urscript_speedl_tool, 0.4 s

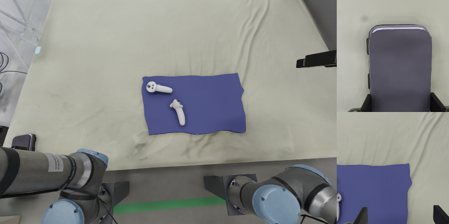R 396 304 259, -5 86 51, 100 1 9, 87. L -666 723 52, 0 100 0, 98 0 19, 76. Camera 756, 3 94 35, 100 -4 0

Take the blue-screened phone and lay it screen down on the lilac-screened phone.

speedl(in_tool([0.000, -0.001, 0.000, 0.00, 0.00, 0.00]), a=5) # right
rq_move(0) # right
speedl(in_tool([0.001, 0.000, -0.061, 0.00, 0.00, 0.00]), a=5) # left
rq_move(0) # left
